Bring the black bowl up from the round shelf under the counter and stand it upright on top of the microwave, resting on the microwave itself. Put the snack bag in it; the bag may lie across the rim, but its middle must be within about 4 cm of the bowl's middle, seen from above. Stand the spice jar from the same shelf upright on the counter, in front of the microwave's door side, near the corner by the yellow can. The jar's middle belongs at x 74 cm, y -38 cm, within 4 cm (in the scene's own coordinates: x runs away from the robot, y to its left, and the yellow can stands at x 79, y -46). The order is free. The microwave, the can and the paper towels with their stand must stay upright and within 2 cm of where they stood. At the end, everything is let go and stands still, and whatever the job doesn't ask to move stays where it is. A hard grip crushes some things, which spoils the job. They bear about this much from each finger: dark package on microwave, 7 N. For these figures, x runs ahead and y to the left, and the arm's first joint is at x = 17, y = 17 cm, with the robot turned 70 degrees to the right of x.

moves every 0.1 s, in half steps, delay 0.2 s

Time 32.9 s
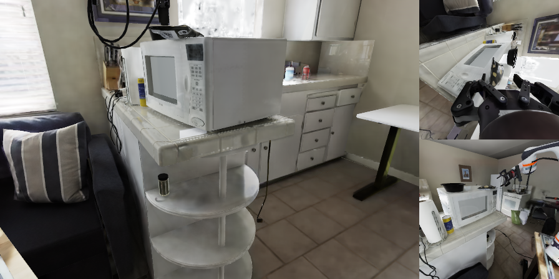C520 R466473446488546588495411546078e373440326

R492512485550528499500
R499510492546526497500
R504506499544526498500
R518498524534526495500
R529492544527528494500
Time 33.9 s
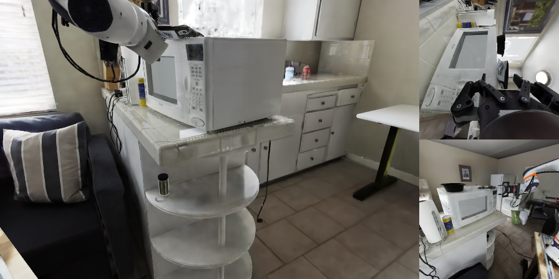C520 R464488450515507599504400507078e371442317

R549454558505516493500
R546454552505514493500
R543452546505512493500
R538452541505510493500
R536452541505508493500
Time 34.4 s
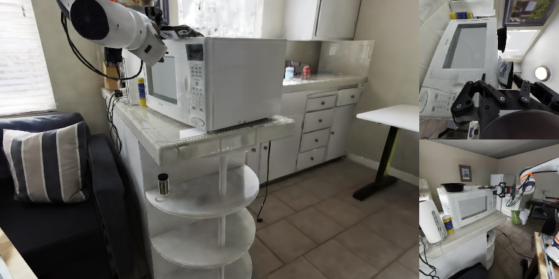C520 R466489457523506597504400505078e373440323

R536452541505510493500
R537452543505510493500
R534454540505508493500
R531454536505506493500
R531454530505506495500
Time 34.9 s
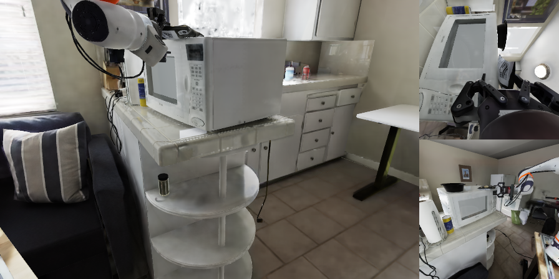C520 R468488459526505596503400504078e374440326

R528452528505504495500
R528450526505504495500
R526450527505504493500
R526456525503504495500
R521464519503504495500
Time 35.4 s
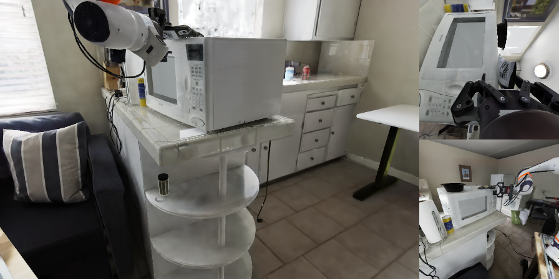C520 R469488461527504596503400503078e374440328

R518476510
R512486502
R507494495
R501498494
R497498494
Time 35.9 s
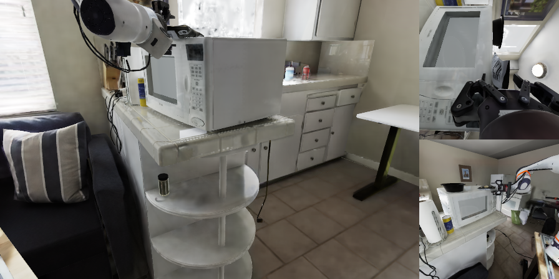C520 R472483464529502596501400502078e375439331

R495500497
R493500497
R493500497
R493500497
R495500497
R495500497
R495500497
R495500497
R495498497
R495498497
hold
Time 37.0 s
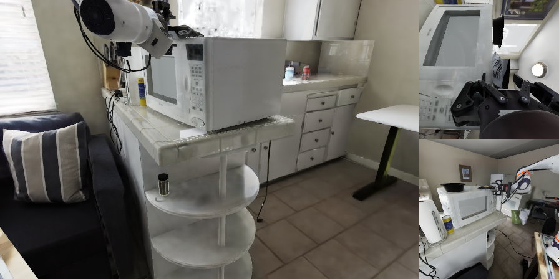C520 R472483464529502596501400502078e375439331

hold
hold
hold
hold
R500500502500500500462
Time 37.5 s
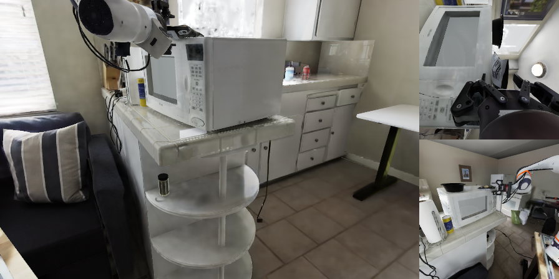C520 R471483463529502596501400502078e375440330

R500500502500500500462
R502500502500500500466
R502500502500500500476
R502500502500500500485
R502500502500500500495
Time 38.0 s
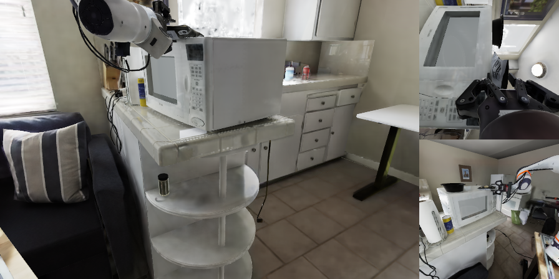C520 R471483463529502596501400502050e375440330

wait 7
R502492502
R502482502
R502466502504500499500
R502454502
R501438508506498499500
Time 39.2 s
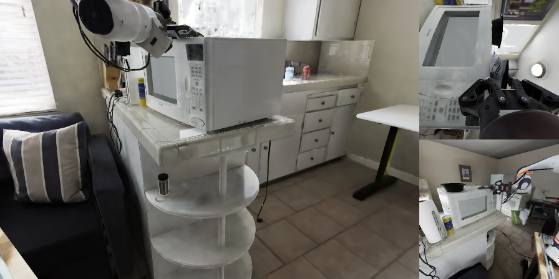C520 R471482464529501596500400501039e375440330

R502428514508498499500
R503432518508500501500
R503440522506500501500
R502462516
R504480512
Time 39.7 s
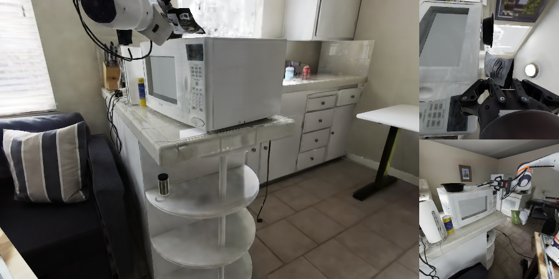C520 R472470466528495596496400496039e374440330

R505494507499500506500
R505500505499502506500
R505502505499502506500
R505502505499502506500
R505502505499502506500
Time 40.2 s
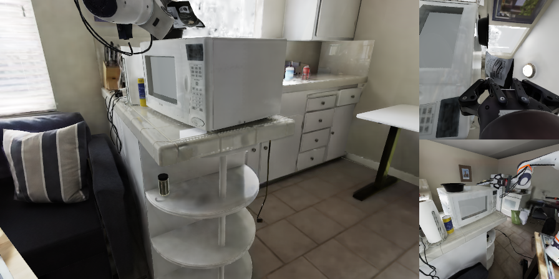C520 R472467467528494596496400495039e374439330

R505500503
hold
hold
hold
hold
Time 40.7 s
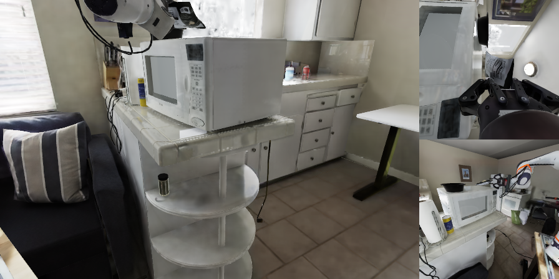C520 R473467467529495596499400495039e374439331

hold
R495488507498498500500
R494474513498496500500
R488450530496492501500
R482430545494488499500
R476424572492486499500
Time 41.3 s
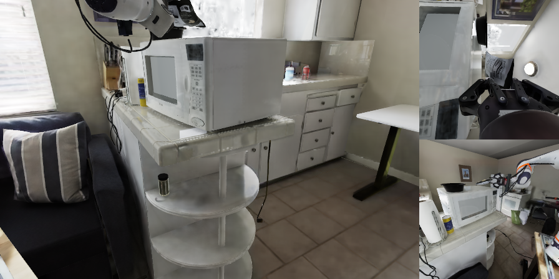C520 R472465468529495596500400495039e374439332

R473424593490486499500
R473448603490488499500
R475472607490490499500
R483492593490492499500
R487504591490492499500
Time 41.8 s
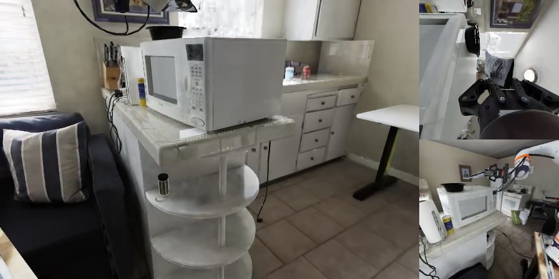C520 R466451481521498598500400498039e375439337

R487506591490490499500
R487504581492492499500
R484504585492492499500
R480504588492490497500
R483504581492492497500
